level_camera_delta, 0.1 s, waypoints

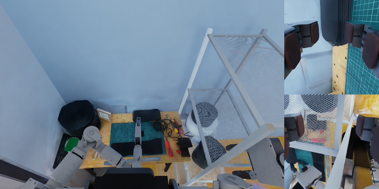R 465 778 221, -1 96 27, 2 27 -96, 101. L -19 1127 637, 1 41 91, 0 91 -41, 59. Camera 1195, 1 77 64, 100 -1 0

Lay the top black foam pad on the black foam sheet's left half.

R500497502500500500500 L502501502502500500499
